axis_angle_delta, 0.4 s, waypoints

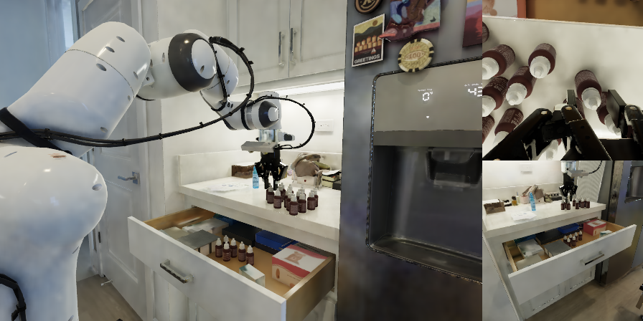R 738 -135 66, 5 -2 -100, 34 94 0, 36. Camera -183 -369 278, 93 36 -12, 36 -93 0

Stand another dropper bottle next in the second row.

position: 0.2 0.1 -0.3; rotation: -0.15 -0.98 -0.13 0.8; gripper: 3.6
